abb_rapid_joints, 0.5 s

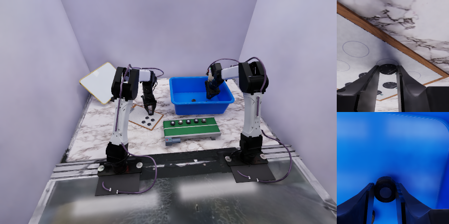R joints 6 119 84 -22 0 1, 484 -251 33, 54 6 -84, 10 -100 -1, 27. L joints -20 127 99 -63 1 -30, 361 162 17, -3 0 -100, 19 -98 -1, 22. Camera -386 112 710, 73 -6 -68, -8 -100 0
T_ROB_R: MoveAbsJ [6.1,118.7,84.1,-21.5,0.2,0.5], vmax, fine, tool0;
T_ROB_R: g_MoveTo 26.9;
T_ROB_L: MoveAbsJ [-19.6,127.2,98.9,-62.8,0.8,-29.9], vmax, fine, tool0;
T_ROB_L: g_MoveTo 22.2;

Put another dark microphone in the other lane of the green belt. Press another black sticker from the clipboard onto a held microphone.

T_ROB_R: MoveAbsJ [5.7,107.1,80.0,-25.9,-13.9,10.9], vmax, fine, tool0;
T_ROB_R: g_MoveTo 15.0;
T_ROB_L: MoveAbsJ [-19.2,107.1,87.4,-54.3,9.1,-14.9], vmax, fine, tool0;
T_ROB_L: g_MoveTo 11.9;
